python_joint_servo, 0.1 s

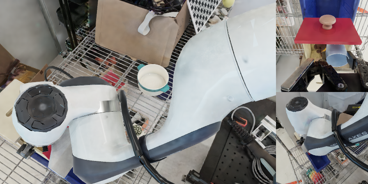R joints 17 43 12 -83 -34 144 45, 748 327 236, 44 -2 -90, -5 100 -5, 48. Camera 393 402 847, 29 -45 -84, -84 -54 0
arm.servo_j([0.291, 0.748, 0.201, -1.454, -0.602, 2.518, 0.786])
arm.gripper.move(0.048)

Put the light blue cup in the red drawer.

arm.servo_j([0.310, 0.741, 0.168, -1.492, -0.645, 2.578, 0.841])
arm.gripper.move(0.009)
